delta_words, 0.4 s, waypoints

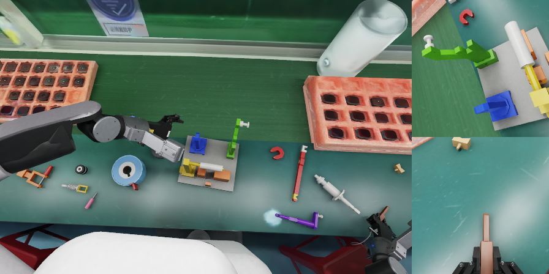R 618 822 -21, 55 66 50, 67 1 -74, 15. L -95 646 242, 52 82 25, -37 47 -80, 67. Camera 841, 0 94 33, 100 0 0

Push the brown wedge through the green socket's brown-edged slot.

R up 42 near 1 tipaway 0 close 15 L tipaway 0 open 1
